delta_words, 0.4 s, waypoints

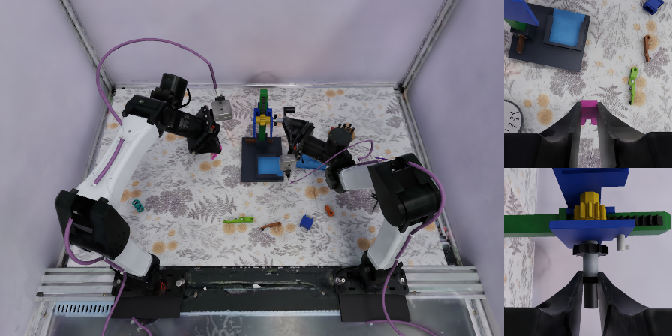R 97 766 610, -85 2 53, 0 -100 2, 16. L -91 708 490, 76 64 14, 20 -3 -98, 15. Camera 958, 0 86 51, 100 0 0

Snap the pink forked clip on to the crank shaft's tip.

R left 2 near 1 tipaway 0 close 15 L right 43 up 69 away 82 tipnear 3 ccw 2 tipright 21 close 15
